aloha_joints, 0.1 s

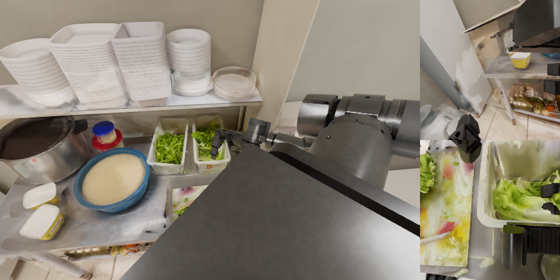R joints -109 68 -93 101 149 44 84, 405 -558 132, 3 58 -82, -27 79 55, 118, tips -60 -31 151, -98 -163 147, -75 -185 143, -5 -90 64. L joints -89 -73 -125 74 -69 -108 4, 437 390 193, 80 33 -50, 32 -94 -11, 129, tips -62 47 147, -94 192 126, -74 219 119, -11 105 32. Torso joints 353. Base. Head -48 48. Camera 36 -44 893, 43 -53 -73, -77 -64 1
[-1.549, -1.273, -2.175, 1.293, -1.210, -1.886, 0.065, 1.00, -0.062, 0.047, 0.147, -0.094, 0.192, 0.126, -0.074, 0.219, 0.119, -0.011, 0.105, 0.032, -1.905, 1.192, -1.622, 1.770, 2.594, 0.768, 1.462, 0.95, -0.060, -0.031, 0.151, -0.098, -0.163, 0.147, -0.075, -0.185, 0.143, -0.005, -0.090, 0.064, 0.353, 0.000, 0.000, 0.000, -0.838, 0.839]

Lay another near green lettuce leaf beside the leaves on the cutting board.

[-1.549, -1.273, -2.174, 1.293, -1.210, -1.886, 0.065, 1.00, -0.062, 0.047, 0.147, -0.095, 0.192, 0.126, -0.074, 0.219, 0.119, -0.011, 0.105, 0.032, -1.892, 1.196, -1.644, 1.752, 2.571, 0.772, 1.489, 0.97, -0.059, -0.031, 0.151, -0.098, -0.163, 0.147, -0.075, -0.184, 0.143, -0.006, -0.090, 0.064, 0.353, 0.000, 0.000, 0.000, -0.835, 0.837]
